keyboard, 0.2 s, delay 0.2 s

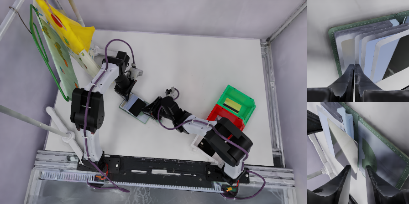R -43 941 235, -70 56 44, 46 83 -31, 18. L -134 938 298, 26 95 -19, 79 -32 -51, 0. Camera 966, 0 96 28, 100 0 0

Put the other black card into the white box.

-
